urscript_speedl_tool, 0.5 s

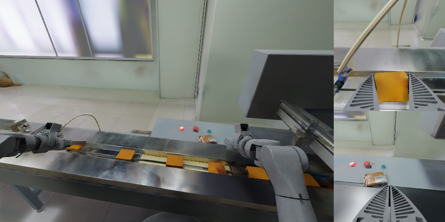R 334 524 570, 6 59 81, 100 0 -7, 0. L -543 565 603, 8 68 73, 99 0 -11, 87. Base. Camera 640, 0 50 86, 100 0 0

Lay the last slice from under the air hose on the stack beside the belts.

speedl(in_tool([-0.001, 0.000, 0.000, 0.00, 0.00, 0.00]), a=5) # right
rq_move(255) # right
speedl(in_tool([0.021, 0.070, -0.014, 0.01, 0.01, 0.03]), a=5) # left
rq_move(74) # left
set_base([0.000, 0.000, 0.000])
